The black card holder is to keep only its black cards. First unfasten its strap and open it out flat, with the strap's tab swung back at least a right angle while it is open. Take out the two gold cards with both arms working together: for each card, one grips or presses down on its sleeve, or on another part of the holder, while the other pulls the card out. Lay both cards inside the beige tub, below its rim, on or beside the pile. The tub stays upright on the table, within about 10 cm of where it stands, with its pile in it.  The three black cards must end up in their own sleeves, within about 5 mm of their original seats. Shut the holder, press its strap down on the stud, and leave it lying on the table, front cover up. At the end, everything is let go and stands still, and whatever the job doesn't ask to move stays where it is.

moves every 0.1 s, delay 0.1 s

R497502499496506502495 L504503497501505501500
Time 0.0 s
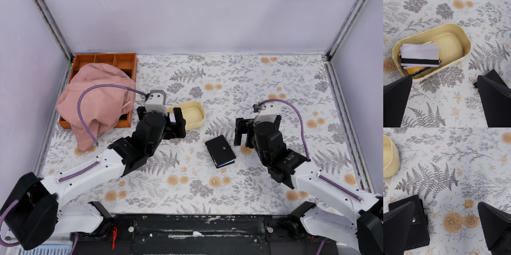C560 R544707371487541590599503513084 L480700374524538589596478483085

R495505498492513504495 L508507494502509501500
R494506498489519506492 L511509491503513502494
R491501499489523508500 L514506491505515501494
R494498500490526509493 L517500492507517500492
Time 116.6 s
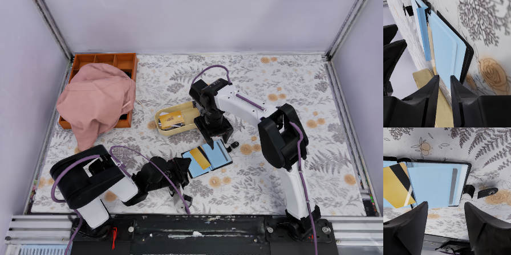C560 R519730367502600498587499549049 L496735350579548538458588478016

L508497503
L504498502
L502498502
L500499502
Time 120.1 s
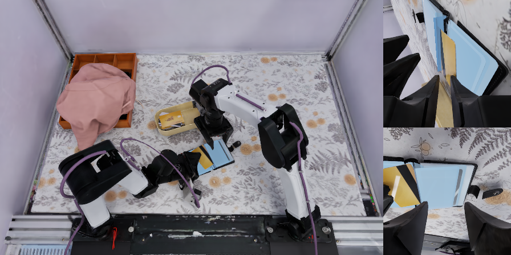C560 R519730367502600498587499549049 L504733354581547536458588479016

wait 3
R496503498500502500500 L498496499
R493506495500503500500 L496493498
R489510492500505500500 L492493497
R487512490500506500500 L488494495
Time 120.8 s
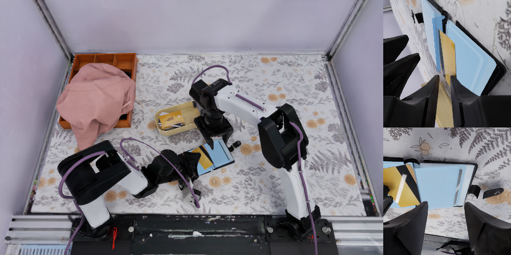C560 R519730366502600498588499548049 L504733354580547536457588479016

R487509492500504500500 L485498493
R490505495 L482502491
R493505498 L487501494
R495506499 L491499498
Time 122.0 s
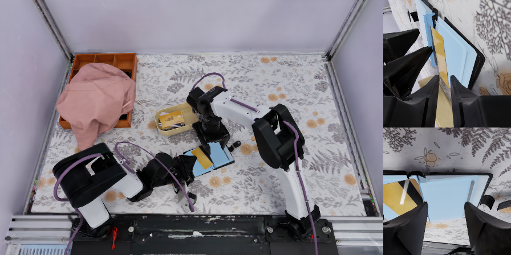C560 R516737364503600498590499544049 L500734351580548535457588480016

R496503498 L496501500
R496502498 L496501500
R497502498 L496502500
R497502498 L498501501
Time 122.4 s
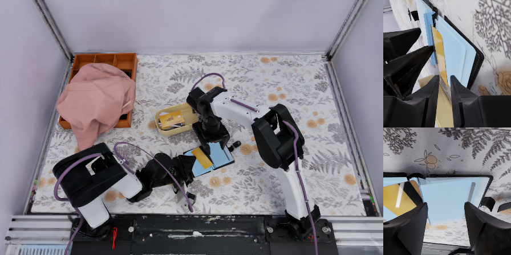C560 R516737364502600498590499544049 L499734351581547536457588480016

R497502498
R497501498
R497501499
R498501499
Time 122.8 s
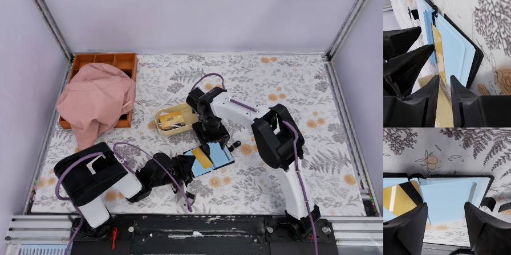C560 R516737364502600498590499544049 L499734352581547536458588480016

R498501499
R498501499
R498501499
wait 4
L502501501
L505501502
L507501503
L509501504
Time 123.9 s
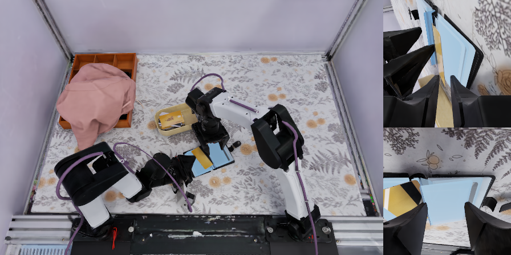C560 R516737364503600498590498544049 L499734352581546536458589480016

L511501505
L512500505
L512501505
L511501506
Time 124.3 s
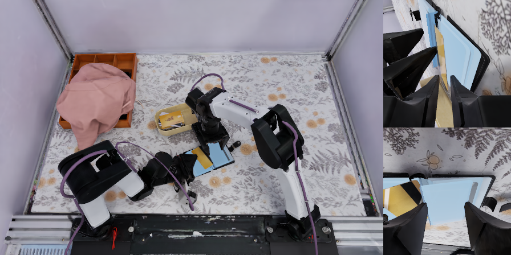C560 R516737364503600498590498544049 L501734353581546536458589481015

L509501504
L507501503
L505501501
L505501501
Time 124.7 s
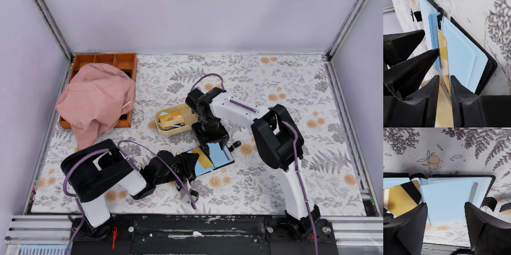C560 R516737364503600498590498544049 L502734354581546536458589481015

L505501501
L505501501
L504501501
L502501501
hold
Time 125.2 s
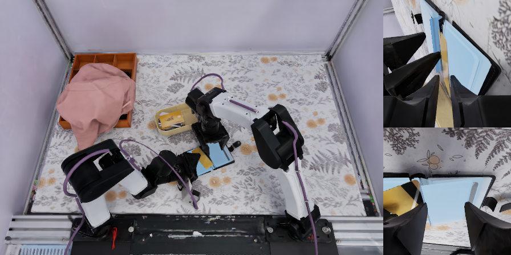C560 R516737364503600498590498544049 L504734354581546535458589481015

hold
hold
hold
L499501500500500500485
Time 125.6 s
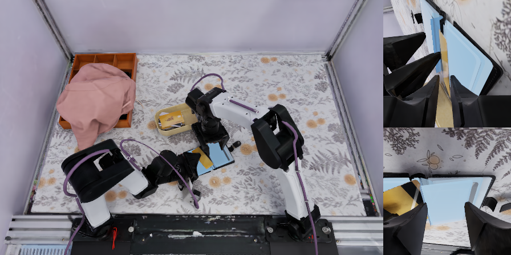C560 R516737364503600498590498544049 L504734354581547536458589480015

L499500500500500500485
L500499500500500500492
L501498500
L501497500
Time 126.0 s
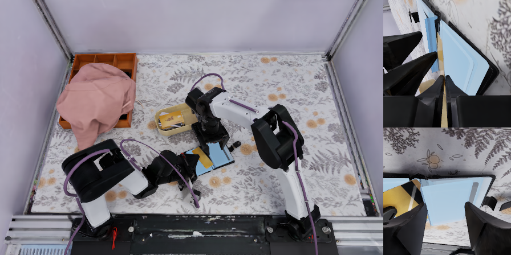C560 R516737364503600498590498544050 L503735354580548536458588478003

L501497500
L501497500
L501497500
R500502500 L497497499
R500503500 L494496497
R499504500 L490495495
R499505500 L487495492
R499505500 L483495490
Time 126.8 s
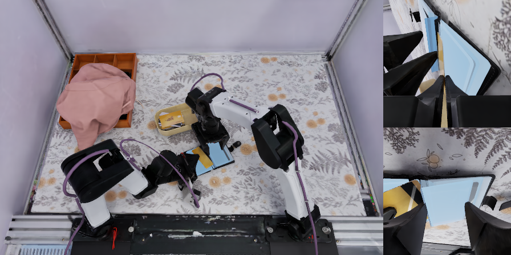C560 R516737364503600498590498544050 L503734354580547536458588478003

R500505501 L481494489
R503505503 L482490491
R506506505 L484487493
R509506507503500497500 L487487494
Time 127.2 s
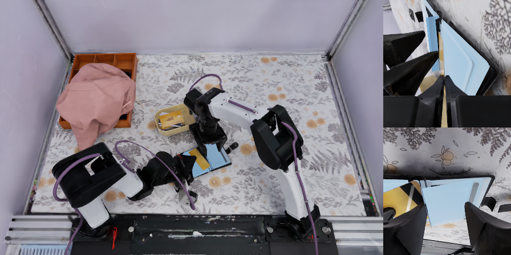C560 R513736362499600495590503544050 L500733352581547535458588477003

R511507508503500496500 L489486496
R514508509504500495500 L491485497503501499499
R515508510505500494500 L492483499504501498499
R516509511505500493500 L493482499504501498499
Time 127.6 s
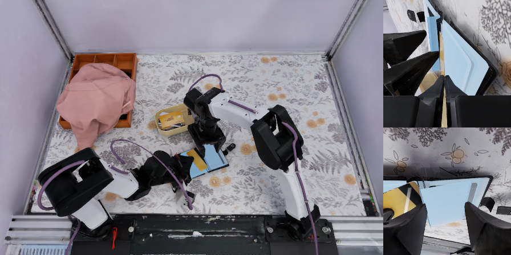C560 R511736361495600493590507544050 L498731351580550534456587475002

R517509512506500492500 L494480500505501497499
R518509512506500492500 L495479501505501497499
R520509513507500491500 L497481502506501496499
R521509514507500490500 L498482503506501496499
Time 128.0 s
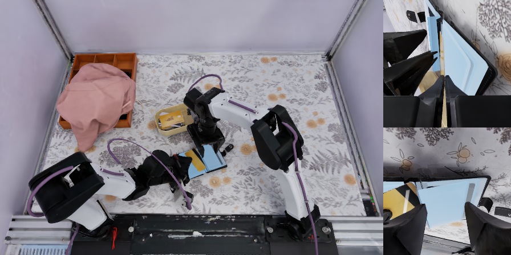C560 R510736360493599492590510543050 L497730350579552534455585474002

R522509514507500490500 L500482504507501495500
R521509514507500490500 L500482504507501495499
R522509514507500490500 L500482504507501495499
R522509514507500490500 L500483504507501496500
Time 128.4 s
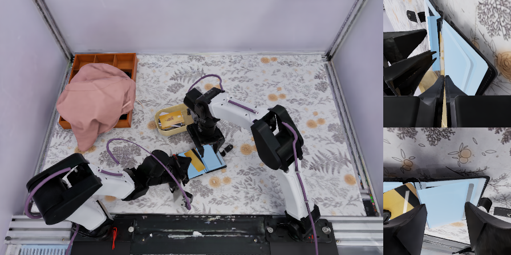C560 R510736360492599492590511543050 L496730349579552533455585474002

R522509514507500489500 L502484504506501496500
R523509514507500489500 L504485505506501496500
R524509515508499489500 L505486505505501496500
R524509515508499489500 L505486505505501496500
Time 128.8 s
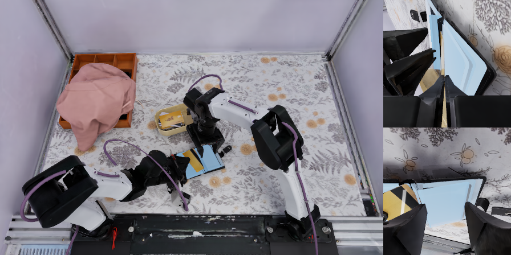C560 R509736360491599491590512543050 L495730349579552533455586475002

R524509515508499488500 L506486505504500496500
R524509514508499488500 L506487505504500496500
R524509514508499488500 L506487505504500496500
R524509514507499488500 L506487505504500496500
R524509515508499489500 L506488505504500496500
R524509515508499489500 L506488505504500496500
R524509514508499489500 L506488504503500496500
R524509514507499489500 L506488504503500496500
R524509515508499489500 L506488504503500496500
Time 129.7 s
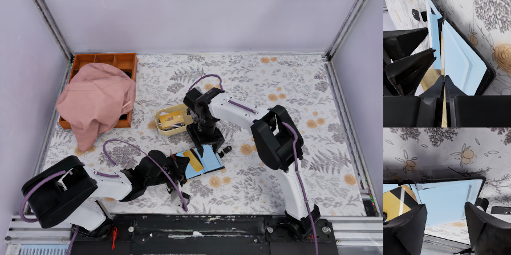C560 R509736360491599491590511543050 L495729349579551533454586476002

R524510514507499488500 L506489504503500496500
R524510514507499488500 L506489504503500496500
R524510514507499489500 L506489504503500496500
R524510514507499489500 L506489504503500496500
R524510514507499489500 L506489504503500496500
R524510514507499489500 L506489504503500496500
R524510514507499489500 L505489504503500496500
R524510514507499489500 L506489504503500496500
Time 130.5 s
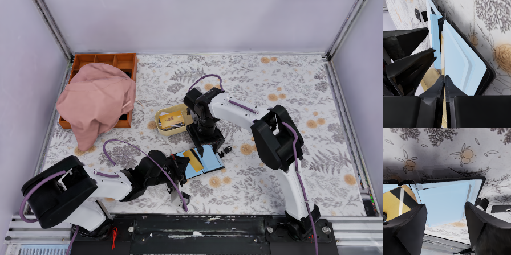C560 R509736360491599491590511543050 L495729349579551533455586476002

R524510514507499489500 L505489503503500496500
R524510514507499488500 L505489504503500496500
R500500500500500500500 L500500500500500500500
hold
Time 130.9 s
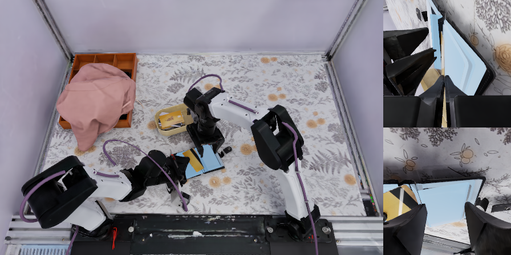C560 R509736360491599491590511543050 L495729349579551534455586476002

hold
R502501502
R502501501
R502501501
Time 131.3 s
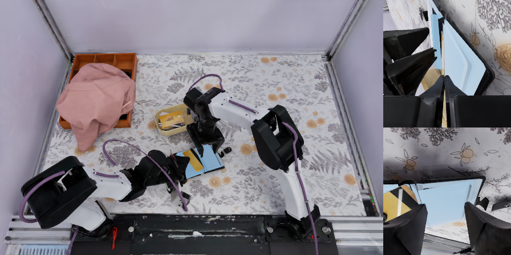C560 R509736360491599491590512543049 L495729349579551534455586476001

R502502502
R502502502
R502502501
R501493501
R500485501
R503482501501500499474
R506481500501500499474 L499503499
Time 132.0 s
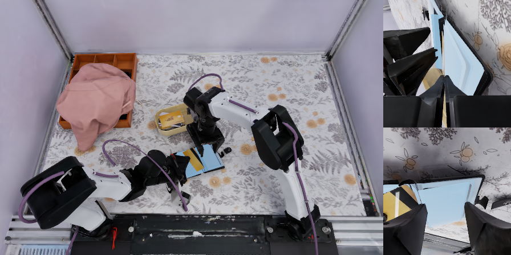C560 R509735360492599491590511542049 L496728350580549534456587477001

R510486500502499498460 L498507498498500502500
R513488500503499496460 L498508498498500502500
R514488501504499496460 L498508498498500502500
R517490501505499494490 L498508498498500502500
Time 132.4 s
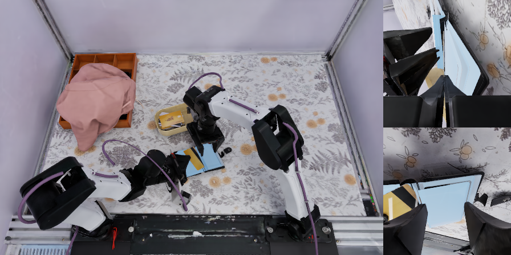C560 R509734360492599491590511542048 L496727350580548535457588478000

R519491502506499492490 L498508498498500502500
R521492502508499491490 L498508498497500502500
R523494503508498489490 L497508498497500502500
R523494502508498489490 L497507498497500502500
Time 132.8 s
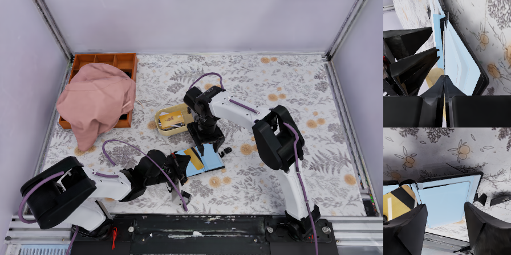C560 R510734361492599493590510542048 L496727350580548535457588479000

R522494502507498489490 L497507498497499502500
R522494502506498490490 L496507498498499502500
R522494502506498490490 L496507498498499502500
R522494502505498490490 L497507498498499502500
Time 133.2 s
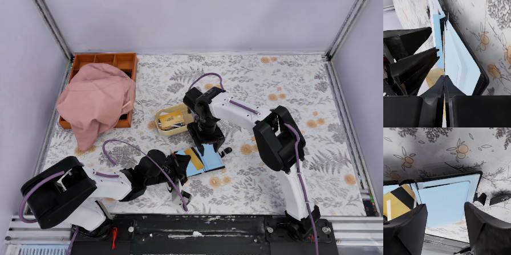C560 R510734361493600495590508542048 L496727350580548535457588479000

R522494502505498490490 L497507498498500502500
R522494502505498490490 L497507498498500502500
R522494502505498490490 L497506498498500502500
R521494502505498490490 L497506498498500502500
R521494502505498491490 L497506498498499502500
R521494502504498491490 L497506498498499502500
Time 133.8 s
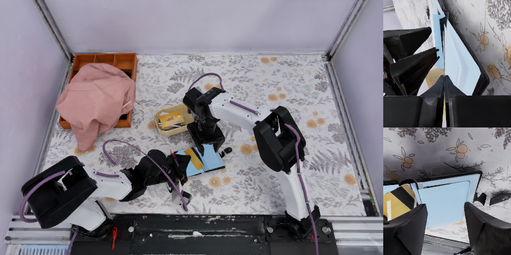C560 R510734361494600496591507542048 L496727350580548535457588479000

R521494502504498491490 L497506498
R519495503503498492490 L496506499
R518495503503498492490 L495505499
R518495503503498492490 L495505499
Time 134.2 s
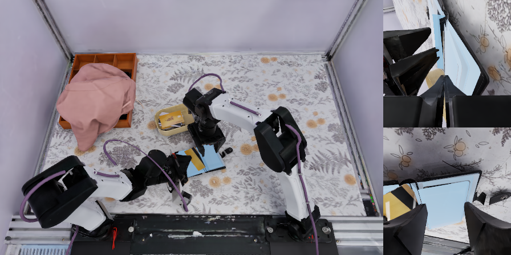C560 R511734360495600497591506542048 L497727350581548534456588479000

R517495503503498492490 L495506499
R517496503502498493490 L495506499498499502500
R515497503502498494490 L494506500498498502500
R513498502501498495490 L493507500498498503500
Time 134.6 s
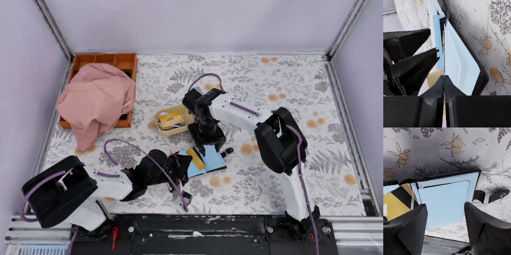C560 R511733360497600499590503543048 L498726349582548533457588479000

R512498502500498495490 L492507500498498503500
R512499502500498495490 L492507500498498503500
R512498502500498496490 L492507500498498503500
R512498502500498496490 L492507500499498503500
R512499502500498496490 L492507500499498503500
R512499502500498496490 L493507500499498503500
R512498502500498496490 L492507500499498503500
R512499502500498496490 L492507500499498503500
R512499502500498496490 L492507500499498503500
R512498502500498496490 L492507500499498503500
R509500502500498496490 L493506500500498501500
R506502502500498496490 L494505500501498499500
R507501503500498496490 L495503500502498497500
R507501503500499496490 L496502499504498495500
R507501503500499496490 L493500498503498496500
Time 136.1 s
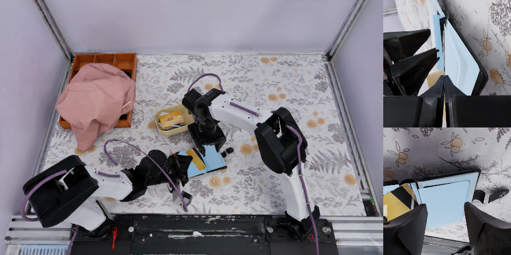C560 R512733360498600499590502543048 L498727349582546533459589480000

R507501502500499496490 L490497497503498497500
R507501503500499496490 L487496496
R507501503500499496490 L485494495
R509502504500499496490 L484494496
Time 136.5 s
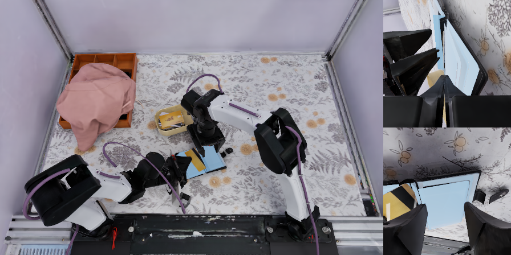C560 R511733359498600499590502544048 L497727348583544534460590480000

R512502506500500496490 L484494496
R515503508500500495490 L486494498
R517504509500501494490 L485494498
R518505511501501493490 L485495499
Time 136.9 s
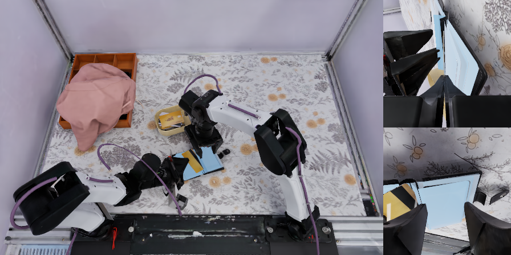C560 R508732358495600498589506545048 L494725346583544533460590480000

R520506511501501492490 L485495499
R522507512502501491490 L488497500503499500500
R525508513502501490490 L490498501503499500500
R526508514502501490490 L491498501503499500500
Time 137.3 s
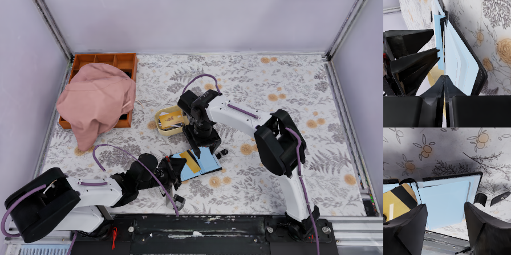C560 R506731357492600497589508545048 L493724346583544533461590479000

R526508514502501490490 L492498502503499500500
R526509514502501490490 L492498502504499500500
R527509514503501489490 L492499502504499500500
R527509514503501489490 L492499502504498500500
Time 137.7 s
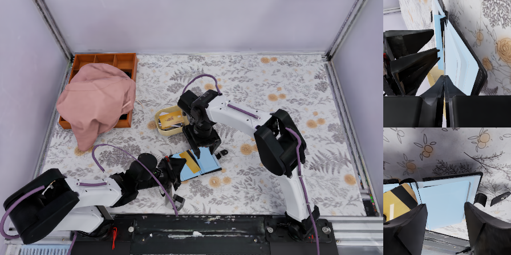C560 R506731357492600497589509545048 L492724346583544533461589479000

R527509514503501489490 L492498502504498500500
R527509514503501489490 L492499502504498500500
R527509514503501489490 L492499502504498500500
R527509514503501489490 L492499502504498500500
R527509515503501489490 L492498502504498500500
R527509514503501489490 L492498502504498500500
R527509514503501489490 L492499502504498500500
R527509514503501489490 L492499502504498500500
R500500500500500500490 L500500500500500500500
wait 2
R502500502
R516504508501501496490 L494497498
R528506513502501493490 L488494495
R533507515503501491490 L486493494
R542510520504501488490 L484493494
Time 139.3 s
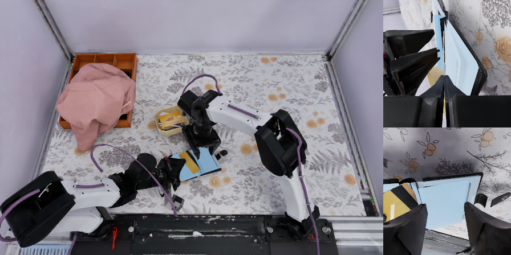C560 R505729356489599496589512545048 L491722344584544532461589478000

R551516525505501483490 L483497495
R558521528505501480490 L483500495
R564524530505502477490 L484501496
R567524531506502476490 L487502497
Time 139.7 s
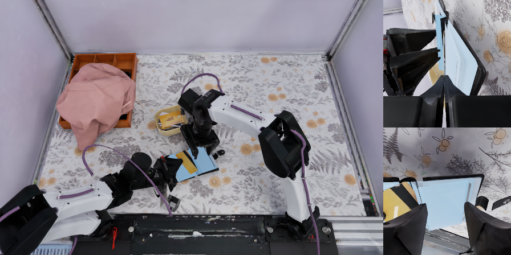C560 R503728355483598495587518545049 L489720343584544531461589478000

R569524532506502474490 L489503498
R570524532507502473490 L490504499
R570524533507502473490 L490504499
R571524533507503473490 L490504499
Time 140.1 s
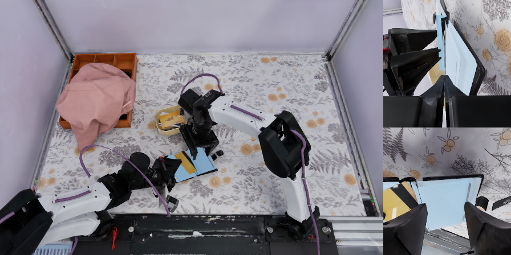C560 R502728355482598494587519546049 L489720343584544531461589477000

R571524533507503473490 L491504499
R571524533507503473490 L491504500
R571524533507503473490 L491504500
R571524533507503473490 L491504500
R571524533507503473490 L491504500
R571524533507503473490 L491504500
R571524533507503473490 L491504500
R571524533507503473490 L491504500
R500500500500500500490 L500500500500500500500
hold
R498500500 L504502502
L504502502
L504501502
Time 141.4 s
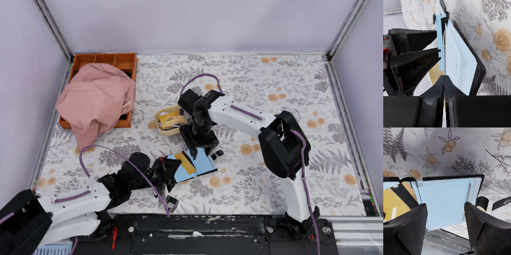C560 R502728355483598495587518547049 L489720343584545530461589477000

L503499502
R498499500 L502499502
R498499500 L502499502
R506502504499501499490 L510502506
R513505508500502496490 L517506510502499500500
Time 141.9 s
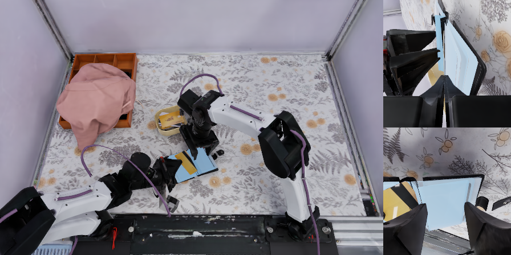C560 R503728355484599496587516547049 L489721343584545530461589477000

R520508512500502495490 L524508513503498501500
R521510513499502495490 L525509514504497501500
R519511511498503496490 L523511513504497502500
R518513511498503497490 L522512513504498502500
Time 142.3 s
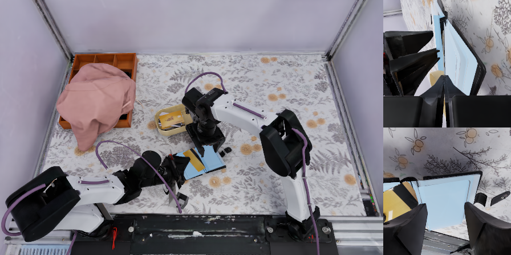C560 R510729359493600499588507547049 L497723347584544532462590478000

R516514510498504497490 L521513511504498503500
R515514509498504497490 L519513510504498503500
R511515507498503498490 L515513508503499503500
R507516506498503499490 L511514507503499503500
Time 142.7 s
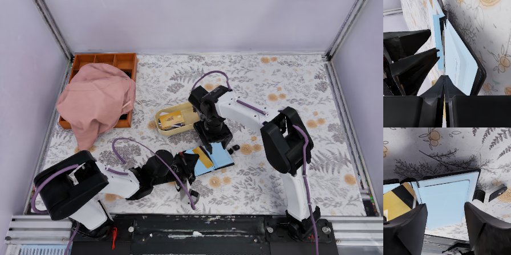C560 R519732362502600500589498546049 L505726351583543534462590479000

R503516504498503501490 L508514505502500503500
R500516503498502501490 L506514504502500503500
R497514502498502503490 L502511502502500503500
R494511501498502504490 L499509501502499503500
